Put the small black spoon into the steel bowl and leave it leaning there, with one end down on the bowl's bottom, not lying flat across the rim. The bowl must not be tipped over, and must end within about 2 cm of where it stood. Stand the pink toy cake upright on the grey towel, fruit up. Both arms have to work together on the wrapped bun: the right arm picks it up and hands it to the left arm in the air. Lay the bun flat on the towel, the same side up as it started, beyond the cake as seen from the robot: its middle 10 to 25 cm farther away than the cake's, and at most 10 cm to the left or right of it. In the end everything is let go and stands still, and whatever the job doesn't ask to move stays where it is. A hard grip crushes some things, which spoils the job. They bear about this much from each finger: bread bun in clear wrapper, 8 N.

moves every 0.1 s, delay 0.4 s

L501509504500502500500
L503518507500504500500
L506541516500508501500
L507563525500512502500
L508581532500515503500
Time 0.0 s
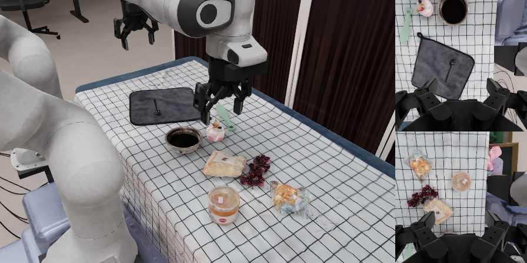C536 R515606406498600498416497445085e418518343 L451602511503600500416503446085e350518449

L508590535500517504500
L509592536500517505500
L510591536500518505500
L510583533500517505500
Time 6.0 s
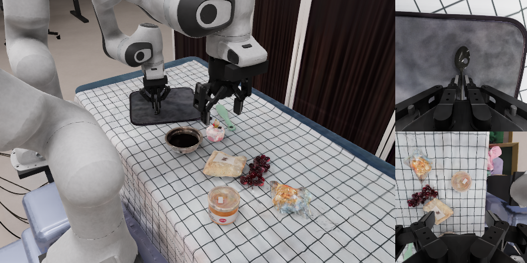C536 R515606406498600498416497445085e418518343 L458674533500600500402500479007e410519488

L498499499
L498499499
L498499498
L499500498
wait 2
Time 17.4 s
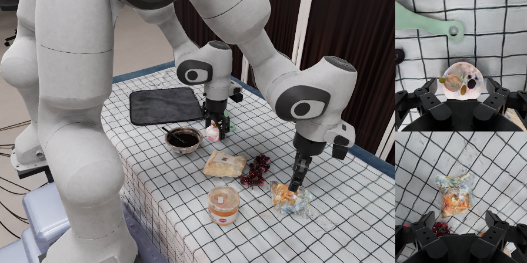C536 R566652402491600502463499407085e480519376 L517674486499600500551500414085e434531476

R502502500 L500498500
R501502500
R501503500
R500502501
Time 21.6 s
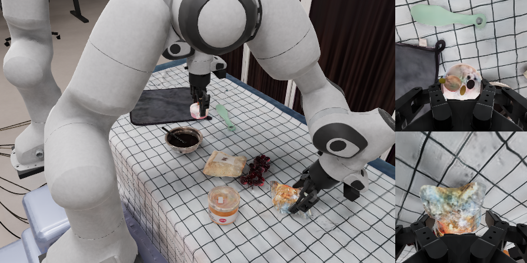C536 R568673402458589516464499407085e504537380 L494657503498600501528502404055e411517477

R505508498 L430493543498525497490
R505508498 L434493542499524497490
R505508498 L446496534499520497490
R504508498 L458499527499517498490
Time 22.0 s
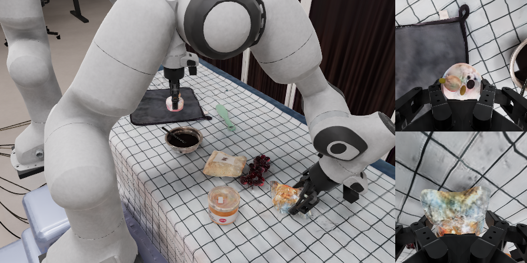C536 R568673403458589516464500407085e505538381 L470659519498600500500500400055e401514478

R503507499 L474511516500512498490
R502504499 L486522509500509498490
R502502500 L495529504500506498490
L499534503499503499490
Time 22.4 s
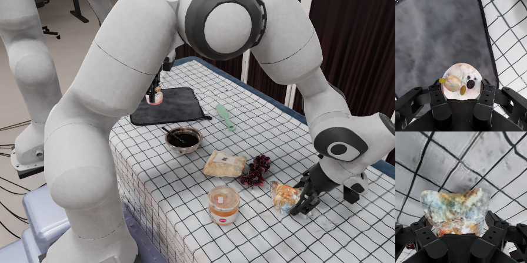C536 R568675402458589516465500406085e506539381 L453660529499600500482499402055e395513479

L501531504
L503527504
L506517504
L508509504
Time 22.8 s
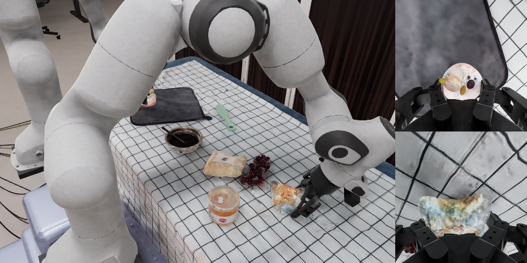C536 R569676402457589516465500406085e507540381 L449665530500600501477501403055e397514482

L509503505
L509500505
L508500505
L508500505
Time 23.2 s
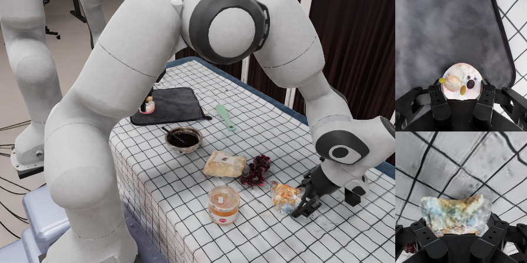C536 R569676402458589516465500406085e507540381 L448672530499600500477500403055e403516485

L506501504499501500530
L503502503499501500530
R498499500 L501502502499501501530
R498499500 L499501500499500501518
